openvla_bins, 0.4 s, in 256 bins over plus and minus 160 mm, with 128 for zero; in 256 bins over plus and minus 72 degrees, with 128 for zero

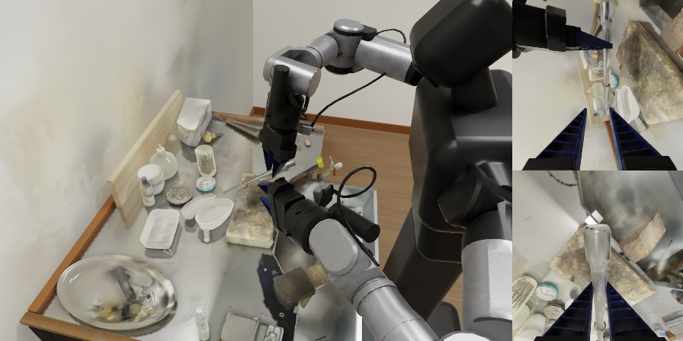R 44 4 984, -7 76 65, 57 56 -60, 19. L 16 51 850, -42 -32 85, 17 89 42, 35. Camera 777, 1 -74 -68

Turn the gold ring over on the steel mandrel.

121 135 133 130 113 113 0 129 128 127 128 128 128 89
